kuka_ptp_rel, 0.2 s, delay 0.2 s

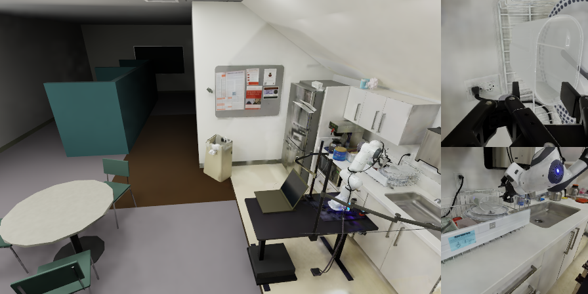R joints 4 16 26 -116 -118 141 43, 686 282 375, 94 -9 -34, -33 10 -94, 51. Camera -1537 -1760 1689, 11 90 -43, 99 -13 0

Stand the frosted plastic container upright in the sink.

PTP_REL {A1 -0.04, A2 0.08, A3 0.03, A4 0.02, A5 -0.48, A6 0.00, A7 0.23}
GRIP(50.4)
